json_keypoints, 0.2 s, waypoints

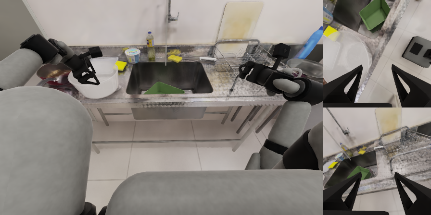R 558 -319 499, 95 0 -30, -9 -95 -29, 83. L 583 358 460, 36 -30 -89, -87 -46 -20, 74. Base. Camera 63 56 795, 69 0 -72, -1 -100 -1
{"right": {"points": [443.4, -318.4, 534.5, 562.7, -269.8, 513.4, 553.2, -367.6, 483.9]}, "left": {"points": [540.3, 393.8, 566.8, 542.7, 336.9, 451.2, 623.7, 379.8, 469.6]}, "base": [0.0, 0.0, 0.000]}

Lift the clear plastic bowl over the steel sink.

{"right": {"points": [443.5, -318.6, 534.7, 562.6, -269.9, 513.4, 553.3, -367.6, 484.0]}, "left": {"points": [540.2, 393.8, 566.7, 542.7, 336.9, 451.2, 623.7, 379.7, 469.7]}, "base": [9.5, 3.9, 0.001]}
